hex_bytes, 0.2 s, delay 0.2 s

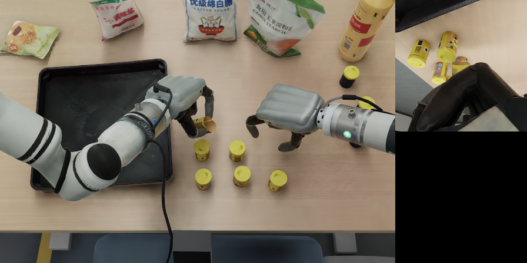R 113 800 321, -28 90 -34, -87 -10 48, 44, tips -21 90 126, -35 126 145, -32 75 86, -48 77 74, -62 75 62. L -8 771 344, 53 81 -25, 33 8 94, 26, tips 2 95 119, 20 121 143, 21 76 82, 37 80 72, 54 79 61. Camera 867, -3 92 39, 100 3 0

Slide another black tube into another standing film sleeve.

7356EE7847967ED8DB84180080080080080080080080080080080080080080080070F83F8948AF6D393AC41800800800800800800800800800800800800800800800
